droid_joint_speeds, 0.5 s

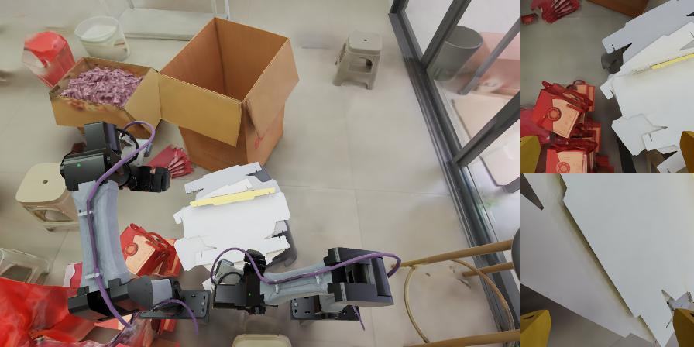R joints 91 82 38 -35 39 12, 99 10 556, 62 16 -77, 77 -31 56, 78. L joints 14 77 98 -85 8 16, 269 274 808, 45 -3 -89, -7 -100 0, 92. Camera -113 -43 1435, 54 1 -84, 1 -100 -1

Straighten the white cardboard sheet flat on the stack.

[-0.19, 0.09, 0.19, -0.21, -0.44, 0.39, 0.19, 0.00, 0.00, 0.00, 0.00, 0.00, 0.00, 0.00]
